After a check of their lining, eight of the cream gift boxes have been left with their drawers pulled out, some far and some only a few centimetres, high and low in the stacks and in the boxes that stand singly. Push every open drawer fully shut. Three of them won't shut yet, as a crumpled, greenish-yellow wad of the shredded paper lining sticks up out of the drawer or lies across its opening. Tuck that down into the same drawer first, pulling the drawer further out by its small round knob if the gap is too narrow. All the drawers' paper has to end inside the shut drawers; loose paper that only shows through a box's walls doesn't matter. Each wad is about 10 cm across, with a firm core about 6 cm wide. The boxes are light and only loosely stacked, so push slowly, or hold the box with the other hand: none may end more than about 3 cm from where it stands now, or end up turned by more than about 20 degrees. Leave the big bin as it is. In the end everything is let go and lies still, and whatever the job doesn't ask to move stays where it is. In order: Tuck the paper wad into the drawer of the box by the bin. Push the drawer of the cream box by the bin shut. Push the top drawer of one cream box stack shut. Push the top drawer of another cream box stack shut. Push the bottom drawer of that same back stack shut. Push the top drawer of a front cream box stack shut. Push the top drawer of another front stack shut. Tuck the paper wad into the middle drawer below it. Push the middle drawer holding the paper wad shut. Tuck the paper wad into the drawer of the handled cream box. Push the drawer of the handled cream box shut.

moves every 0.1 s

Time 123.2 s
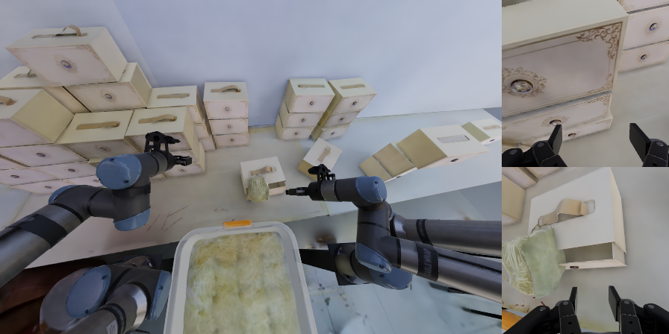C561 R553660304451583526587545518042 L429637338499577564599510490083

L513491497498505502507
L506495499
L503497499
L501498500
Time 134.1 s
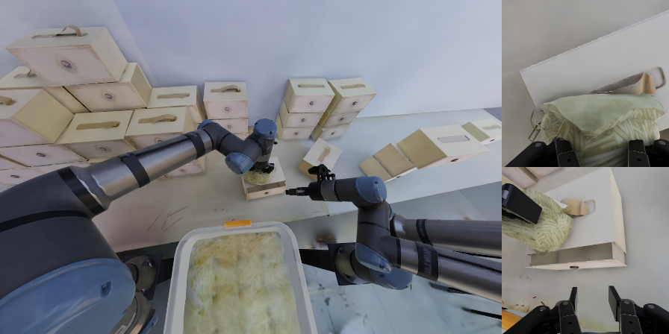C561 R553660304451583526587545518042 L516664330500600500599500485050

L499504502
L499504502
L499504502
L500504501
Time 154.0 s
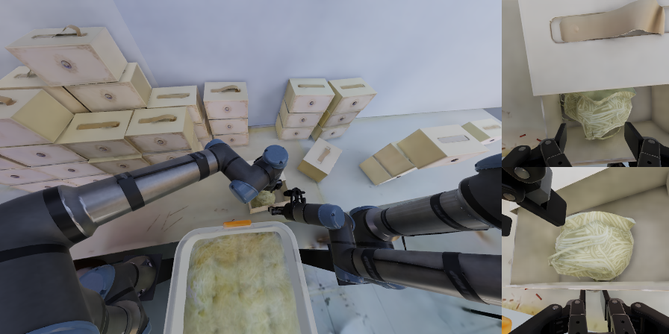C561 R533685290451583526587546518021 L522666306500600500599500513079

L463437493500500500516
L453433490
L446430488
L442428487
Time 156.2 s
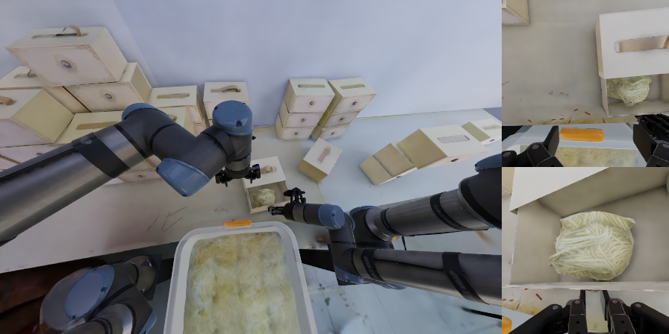C561 R533685290451583526587546518021 L495629301500600500599500513087

hold
hold
R500500500500500500514
R500500500500500500512
R500500500500500500512
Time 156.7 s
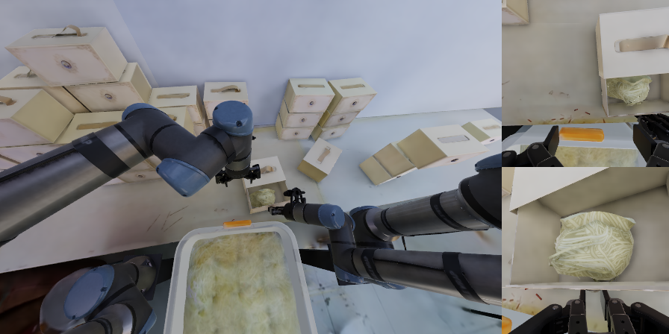C561 R533685290451583526587546518024 L495629301500600500599500513087

R500500500500500500512
R500500500500500500505
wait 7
R498500506
R497500511
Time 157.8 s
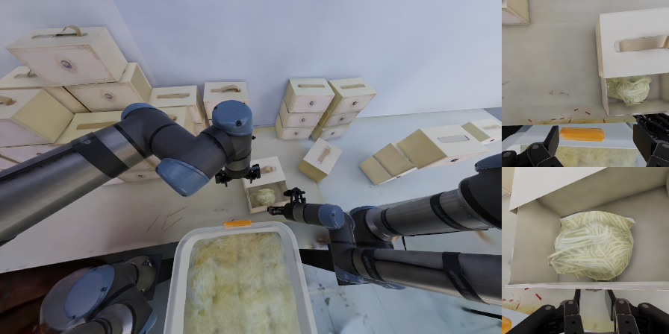C561 R533685291451583526587546518033 L495629301500600500599500513087

R495500517
R495500519
R495500521
R495500522
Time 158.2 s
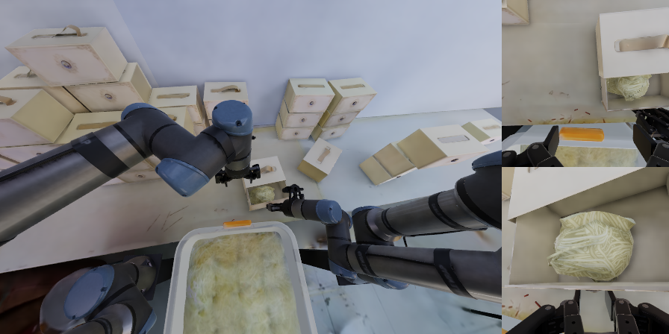C561 R532685295451583526587546518033 L495629301500600500599500513087

R494500523
R495499522
R494499523
R494499523
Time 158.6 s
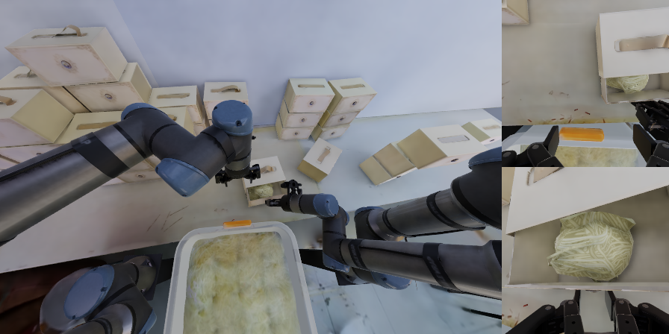C561 R531685300451583526587546518033 L495629301500600500599500513087

R494500524
R495500522
R495500523
R495500523
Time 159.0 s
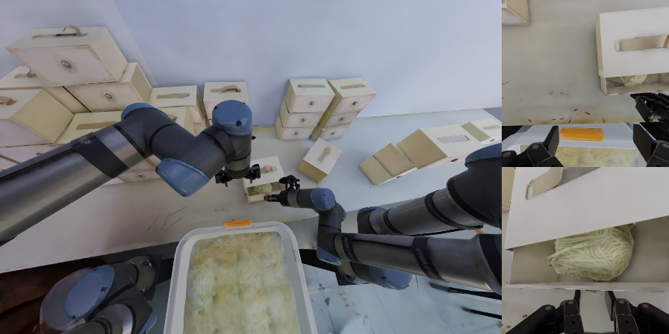C561 R530685306451583526587546518033 L495629301500600500599500513087

R495500524
R495500522
R495500523
R495500523
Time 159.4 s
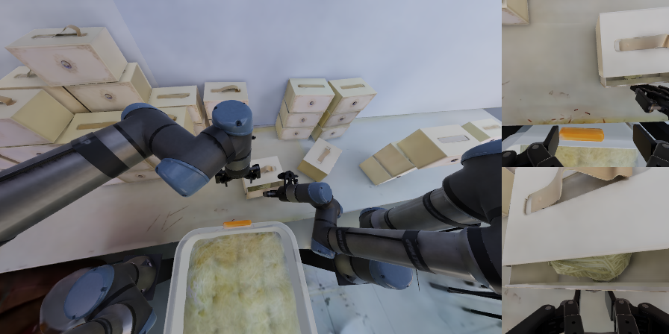C561 R529685311451583526587546518033 L495629301500600500599500513087

R495500523
R495500520
R496499517
R497499515
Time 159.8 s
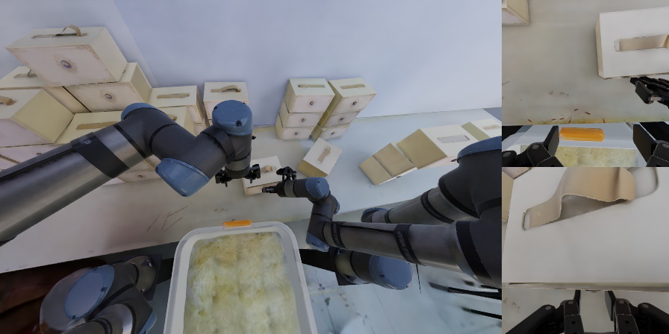C561 R528685316451583526587546518033 L495629301500600500599500513087

R497498513
R498498510
R499499506
R500497498500500499540
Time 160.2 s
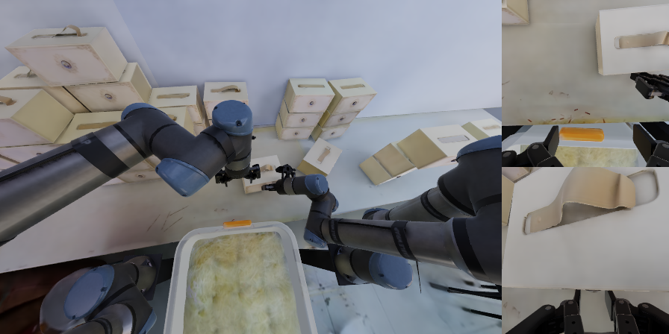C561 R527684318451583526587546518033 L495629301500600500599500513087

R502495491500500499540
R503493485500500500540
R504492481500500500540
R505492480500500500539
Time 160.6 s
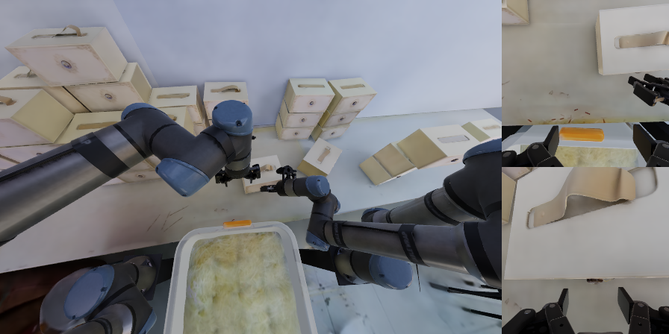C561 R528683316451583526587545518068 L495629301500600500599500513087

R507478470500500500524
R509464461500500500514
R510458459500500500514
R510456459
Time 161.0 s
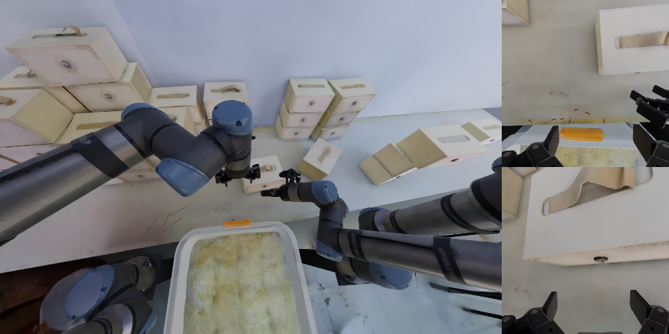C561 R529676307451583526587545518087 L495629301500600500599500513087

R508467470
R506479480
R504488489
R502495495
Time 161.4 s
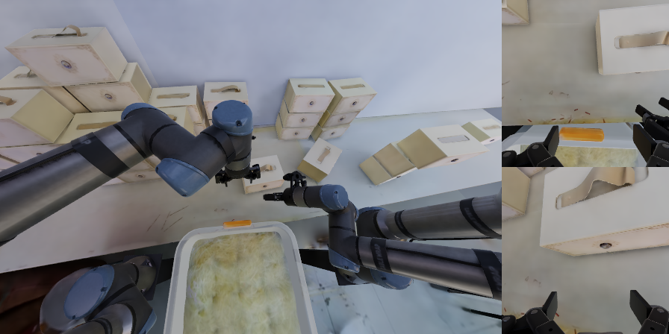C561 R531670302451583526587545518087 L495629301500600500599500513087

R501497497
hold
hold
hold
